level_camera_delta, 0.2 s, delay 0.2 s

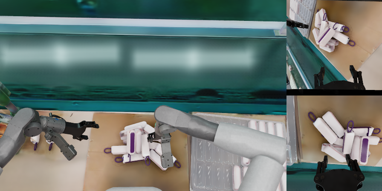R 74 1059 330, -4 100 6, -98 -3 -19, 53. L -207 1037 353, 68 73 11, -64 66 -40, 72. Camera 1197, 1 89 45, 100 -1 0

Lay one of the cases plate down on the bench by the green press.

R524533476512431503499
